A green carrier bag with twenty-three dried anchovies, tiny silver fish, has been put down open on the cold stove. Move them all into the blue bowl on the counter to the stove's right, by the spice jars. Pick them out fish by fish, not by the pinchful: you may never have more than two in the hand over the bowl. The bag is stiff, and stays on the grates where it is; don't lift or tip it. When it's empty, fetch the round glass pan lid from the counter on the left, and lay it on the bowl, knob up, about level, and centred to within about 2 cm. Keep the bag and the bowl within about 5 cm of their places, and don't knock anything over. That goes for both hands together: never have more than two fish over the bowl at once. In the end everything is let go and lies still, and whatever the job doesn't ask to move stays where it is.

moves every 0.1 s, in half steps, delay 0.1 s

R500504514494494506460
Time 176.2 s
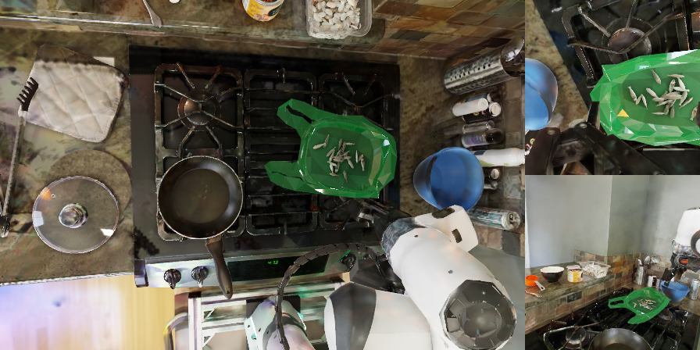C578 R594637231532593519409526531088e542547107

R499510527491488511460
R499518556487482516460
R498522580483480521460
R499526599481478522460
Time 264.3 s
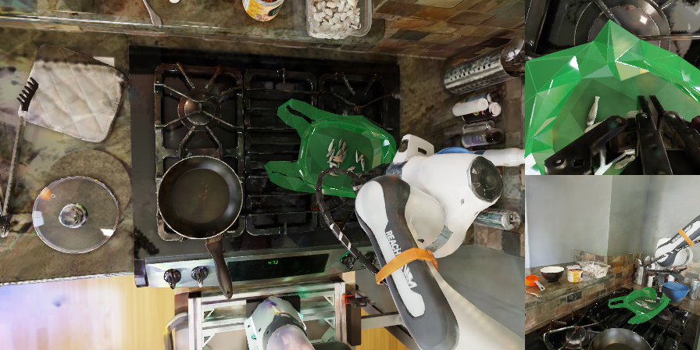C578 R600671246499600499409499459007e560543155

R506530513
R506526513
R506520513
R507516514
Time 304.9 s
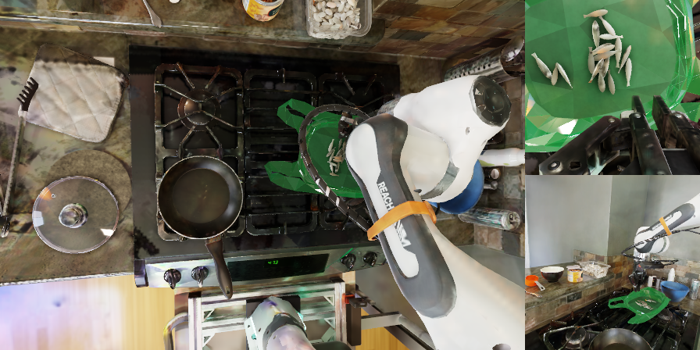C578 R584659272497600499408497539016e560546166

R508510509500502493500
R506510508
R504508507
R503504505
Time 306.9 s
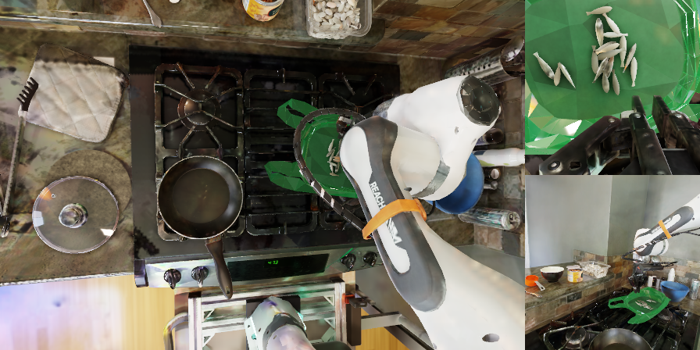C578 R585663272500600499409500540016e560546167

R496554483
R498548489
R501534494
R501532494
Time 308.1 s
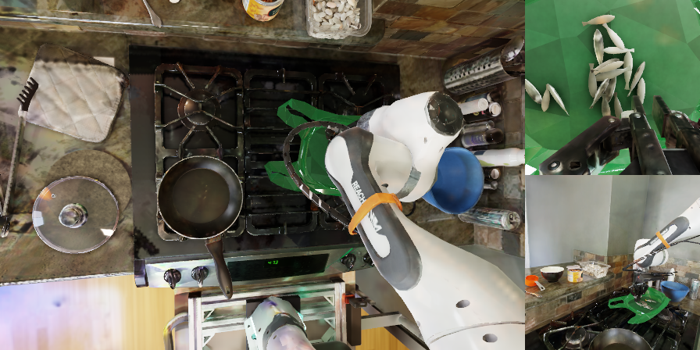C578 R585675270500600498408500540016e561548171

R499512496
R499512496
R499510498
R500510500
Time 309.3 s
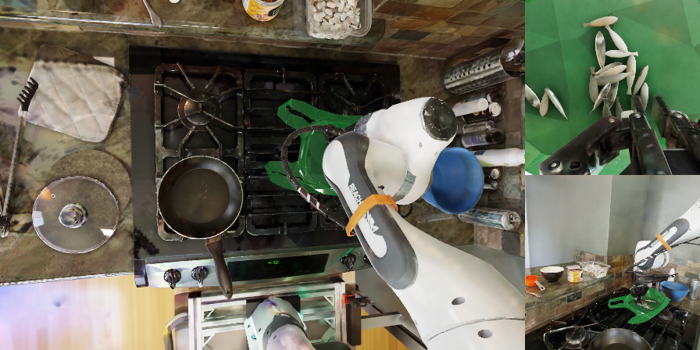C578 R585677269500600499408500539016e561548171

R500504500
hold
hold
hold
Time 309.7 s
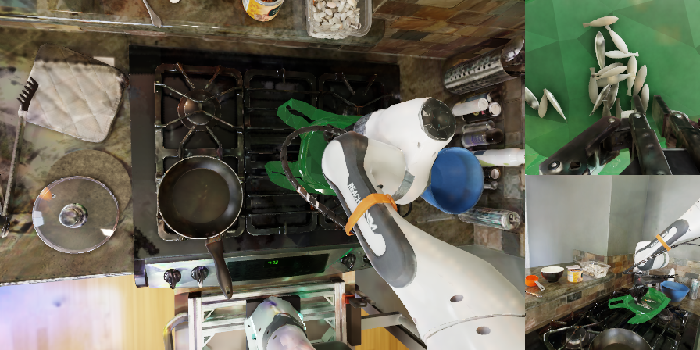C578 R585677269500600499408500539016e561549172

R500500500500500500484
R500500500500500500484
R500500500500500500487
R497500499500500500493
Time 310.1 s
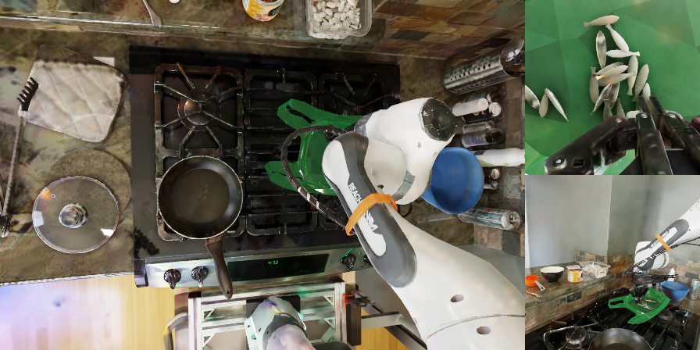C578 R585677269500600499408500539006e561548172

R497500499500500500494
R497500499500500500494
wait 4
R497490499
R497482499
R497458499
R497434499
R508402497
R517378493
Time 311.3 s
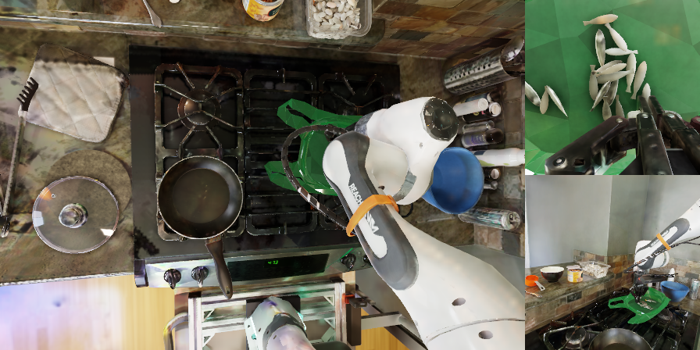C578 R585675270500600500408500539005e561548170

R536372486
R554376480
R547410480
R530442484
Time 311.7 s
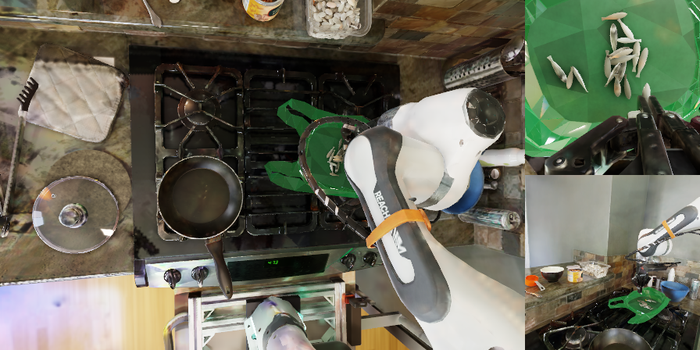C578 R589660269501600500408501539005e560545164

R512468489
R503482493
R502484496
R502486499
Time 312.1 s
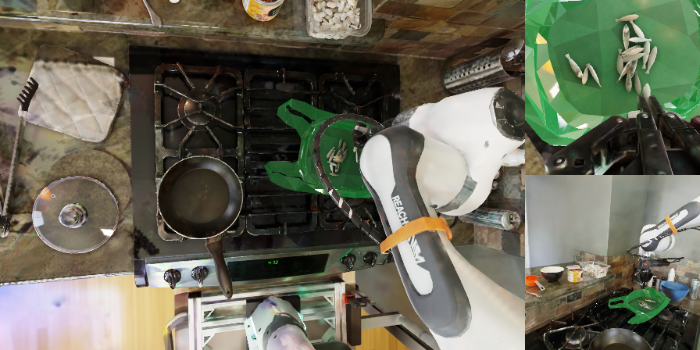C578 R592656268501600499408501539005e560544161

R502490499
R499494498
hold
hold
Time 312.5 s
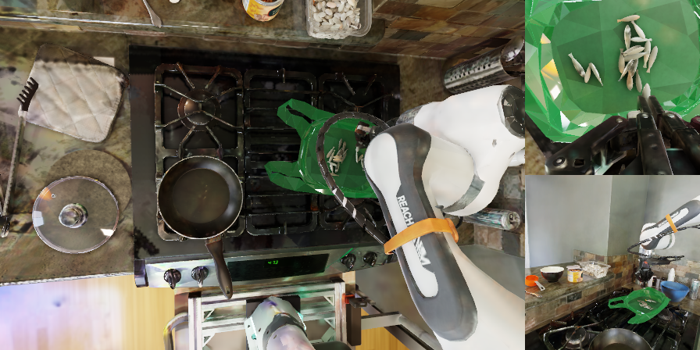C578 R593654268500600499408501539005e560544161

hold
hold
hold
hold
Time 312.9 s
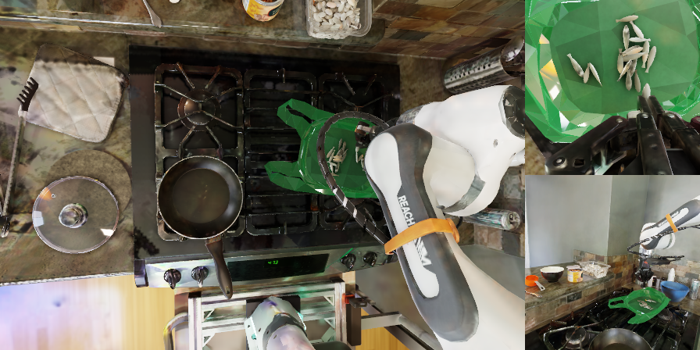C578 R592654268500600499408500539005e560544161

R514502496500496500495
R529500493
R556498487500494500495
R577496482500494500495
R590494480500494500495
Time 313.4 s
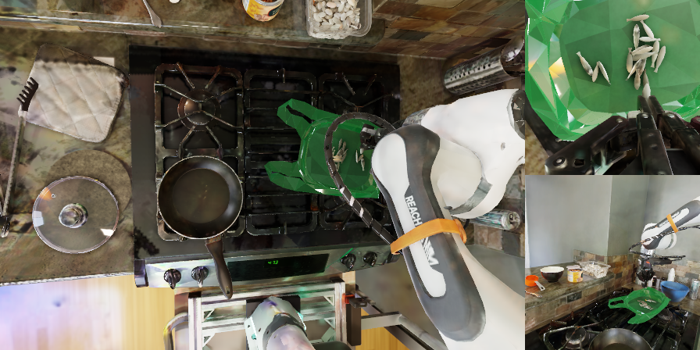C578 R597654266500600499407500537005e560544161

R594492483500492500495
R594494485500492500495
R593496488500492500495
R593500491500492500495
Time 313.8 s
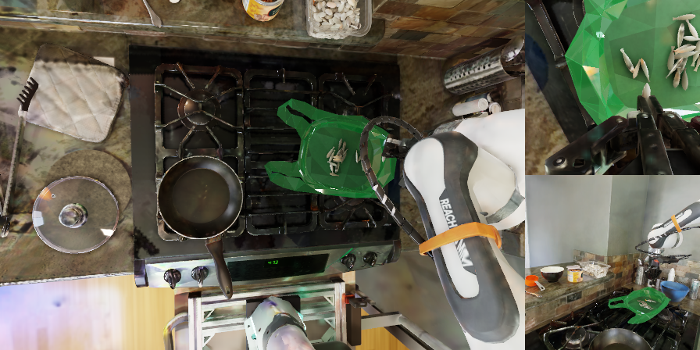C578 R611653262500600500406500533005e563544160

R594504493498492501495
R595508494498492501495
R598508495498494501495
R599508496498494501495
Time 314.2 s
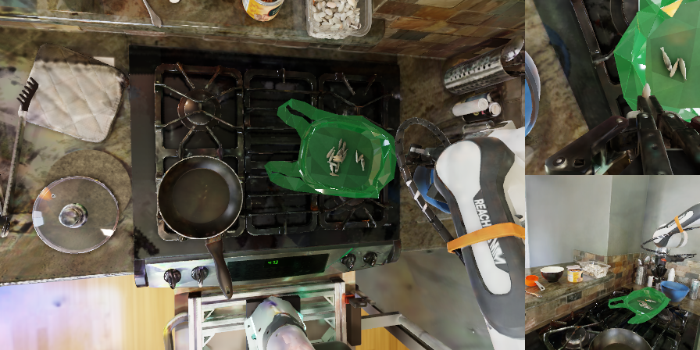C578 R625652258500600500405500530005e566545161

R600508495497492499495
R602508497497492499495
R602508497497492499495
R602508497498492501495
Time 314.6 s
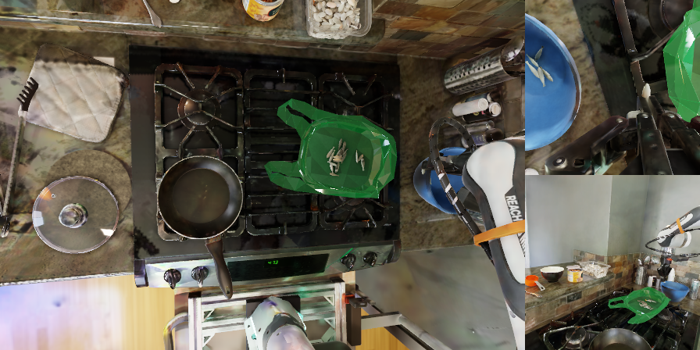C578 R639652254500600500404500526005e570547164

R602508497498492501495
R603508496500494500495
R604508498499494498495
R604514498497492499495
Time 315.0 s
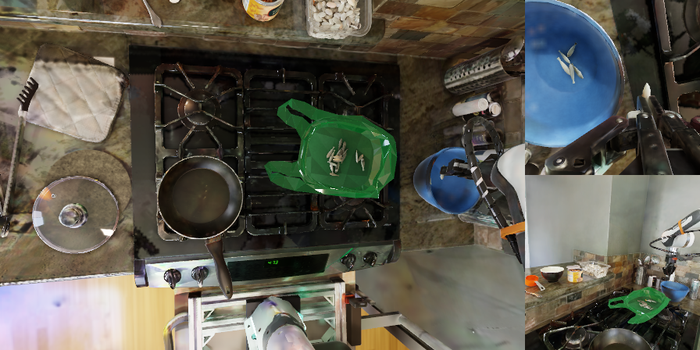C578 R653651251499600500403499523005e575549167

R604520498497492499495
R602534497498492501495
R600548498498492501495
R588566502497494499495
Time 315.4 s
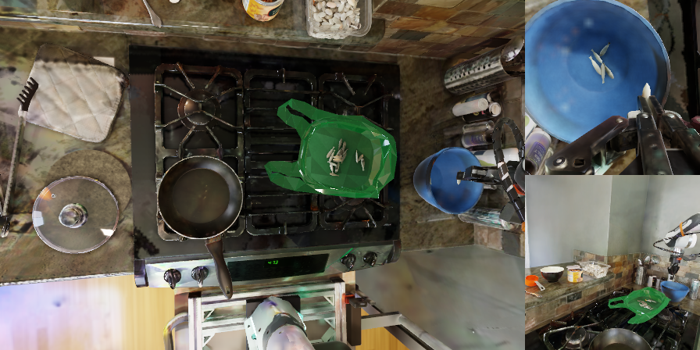C578 R666653248499600500402499519005e581553170

R577580504497494499495
R562592509
R552600513
R542600515
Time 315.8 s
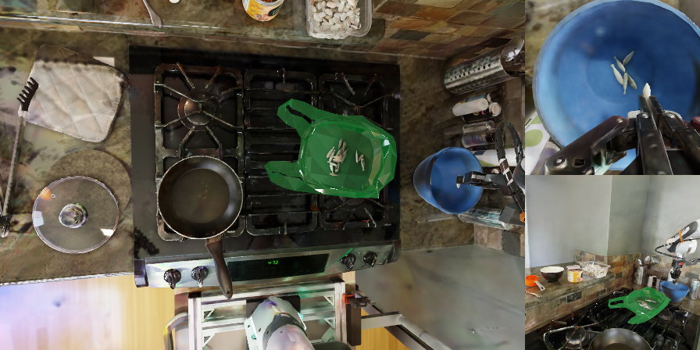C578 R675663245497600499401498517005e588558174

R531594518
R525578519
R521564520504500495495
R518554519504500495495
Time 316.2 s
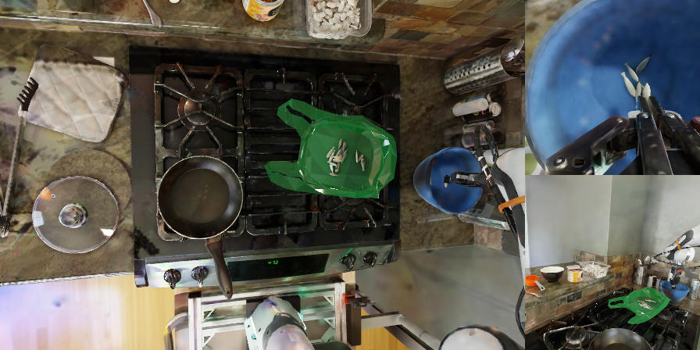C578 R677676245497600498401498516005e592563178

R516546516504500495495
R514542514
R513538513
R513534513
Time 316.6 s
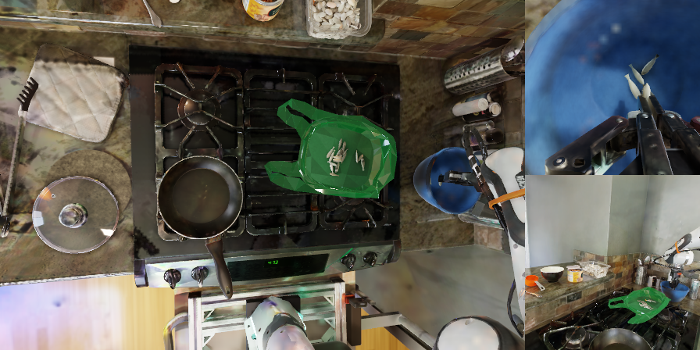C578 R678681246498600498401498516005e593565180

R511534512
R511532512
R511532512
R511528512
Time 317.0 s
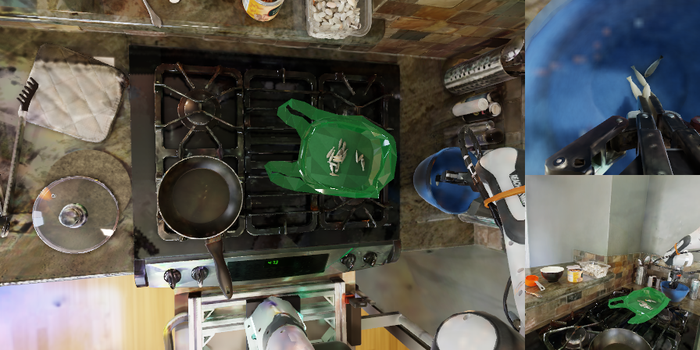C578 R678684246498600498401498517005e594567181

R511522512
R509518511502500496514
R511514512502500496511
R511514512502500496510
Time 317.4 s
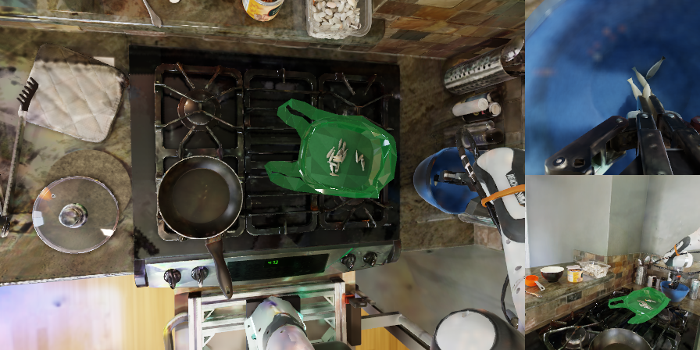C578 R678685246498600498401498517007e594567181

R508514509502500496508
R507510507
R505506504
hold
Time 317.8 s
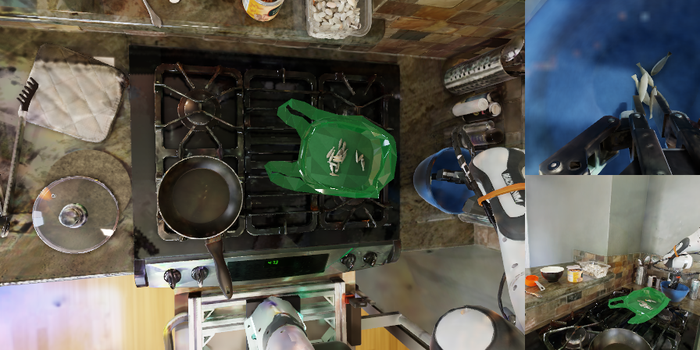C578 R679687247499600499401499516016e595568182

hold
R501496502
hold
hold
hold
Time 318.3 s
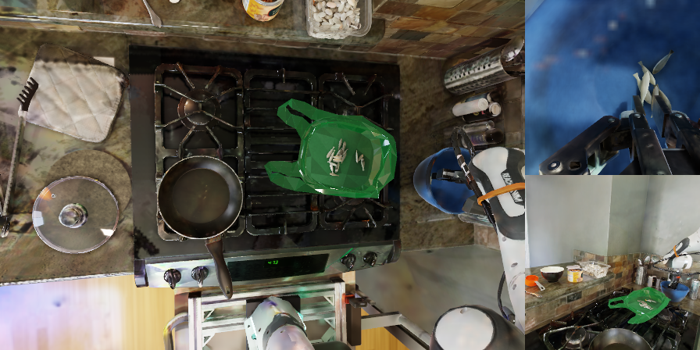C578 R680687248500600500401500516016e595568182

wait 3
R499484498
R499470498
R498430497
R494392494
R484364491497498502500
R476350490
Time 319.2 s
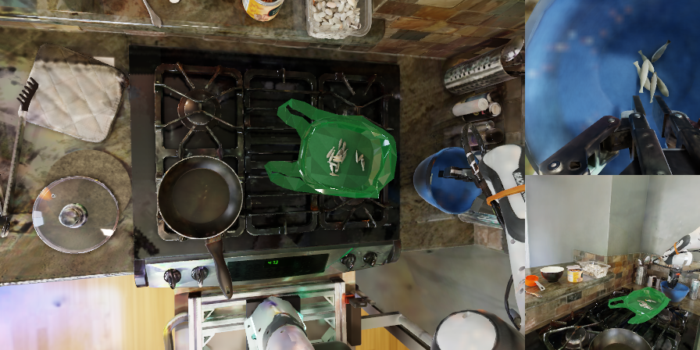C578 R680679249500600501401500516016e594566180

R460366491496494501500
R445388493496494501500
R427418498496492501500
R412440501496492501500
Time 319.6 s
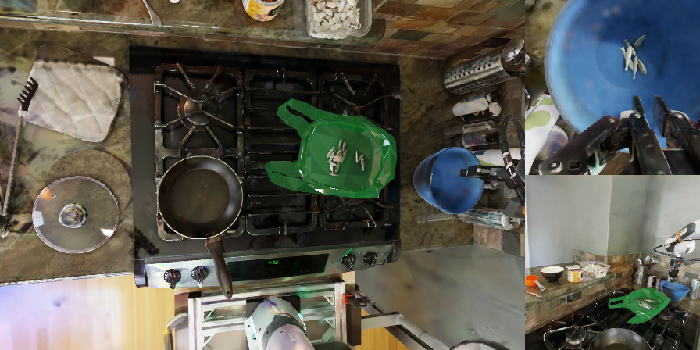C578 R677659251500600502401500514016e589560175

R399462500496492501500
R391474499494492502500
R387486496493494500500
R386492495494494499500
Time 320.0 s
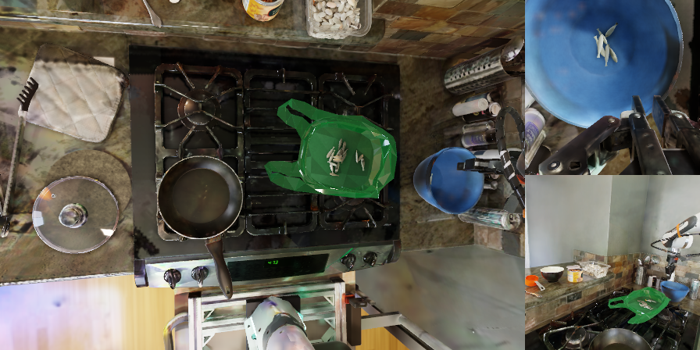C578 R665653255499600502400499510016e583555173

R386496495494494499500
R388498495497492499500
R392498497498492497500
R395498498499492496500
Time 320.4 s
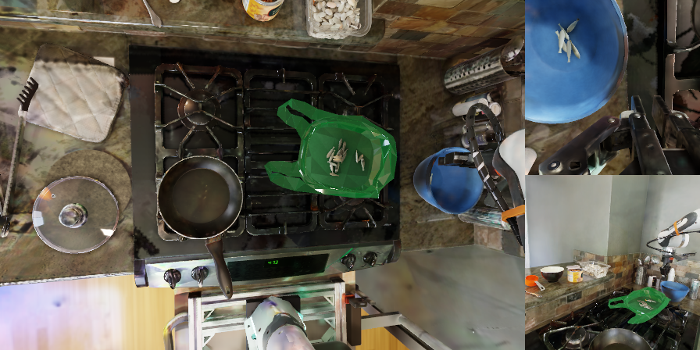C578 R650653258498600500400498506016e577552170

R395500498499492496500
R396500500499492496500
R398500499499494496500
R401500499499494496500
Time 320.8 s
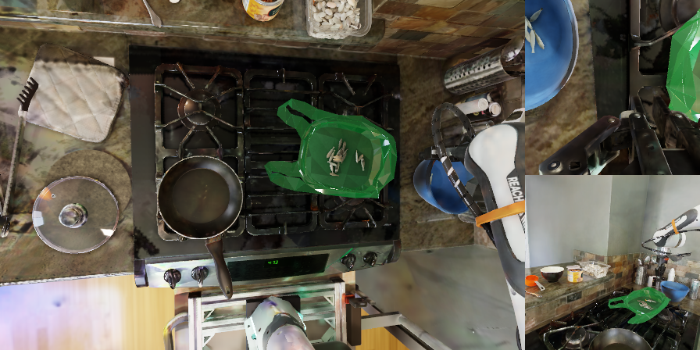C578 R635653261498600499400498502016e572549168

R401504499501492494500
R401508499501492494500
R407514497501492494500
R417518495499494496500
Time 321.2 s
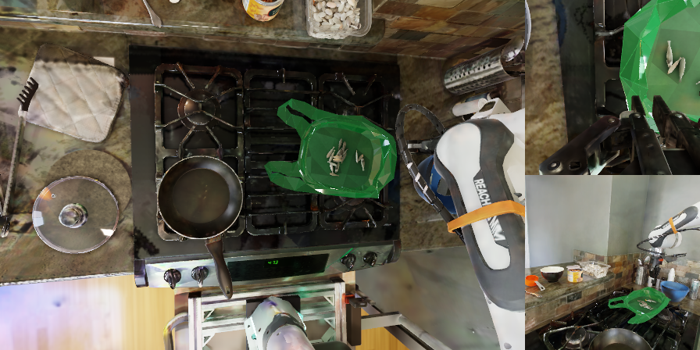C578 R620654265498600499400498498016e568547166

R435518493499496496500
R448518491
R459518489502496496500
R466516489
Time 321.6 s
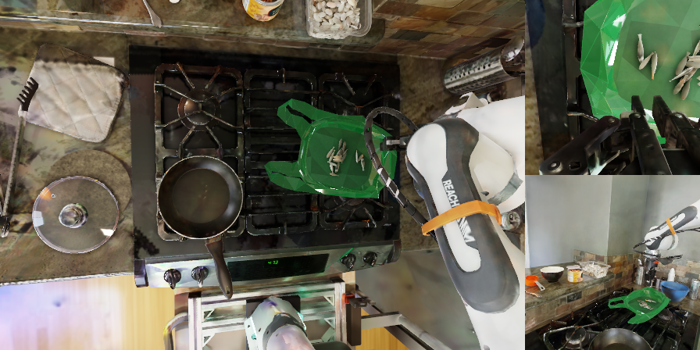C578 R610656267498600499400498496016e565546166

R472514487
R474512486
R475510488
R475508488499498496500
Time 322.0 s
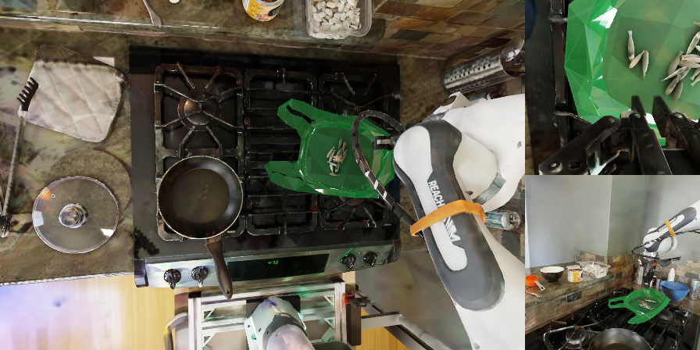C578 R607659267498600500400498494016e565546166

R481506486
R484506487
R487508487
R488506486
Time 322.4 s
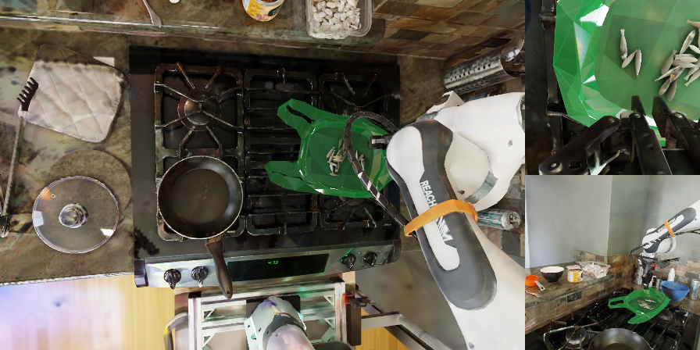C578 R604660268498600499400498494016e564546166

R491506487
R494504487
R496502486
R496502486
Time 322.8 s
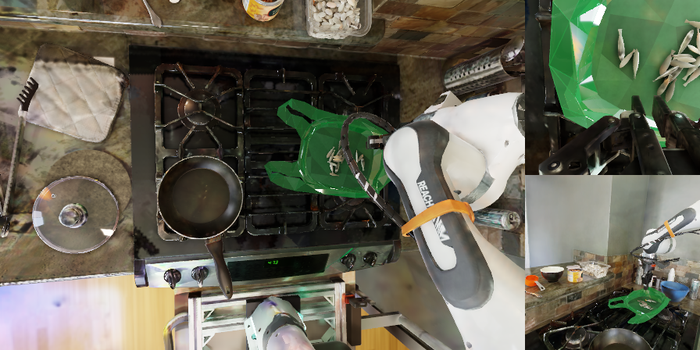C578 R604660268498600499400498494016e564546166

R496502486
R496500486
R497498488
R500496493
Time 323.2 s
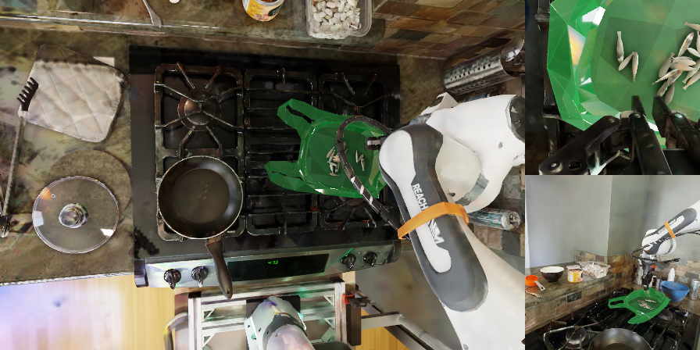C578 R603661267500600499400499493016e564546165

R502496496
hold
hold
hold
